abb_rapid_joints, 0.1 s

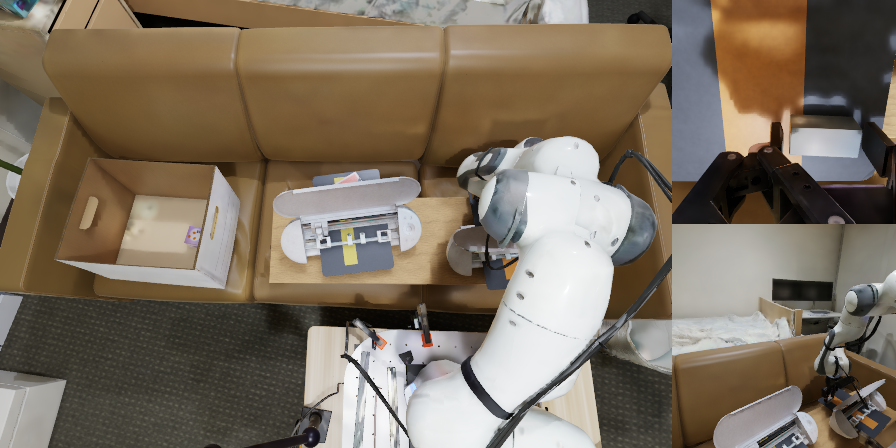R joints -17 64 -4 -101 15 164 -38, 547 -232 114, 0 -1 -100, -9 100 -1, 63. Camera 155 203 1242, 26 4 -96, 0 -100 -4
MoveAbsJ [-16.6,64.3,-4.0,-101.0,15.4,163.9,-37.6], vmax, fine, tool0;
g_MoveTo 62.5;

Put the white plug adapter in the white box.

g_MoveTo 21.7;
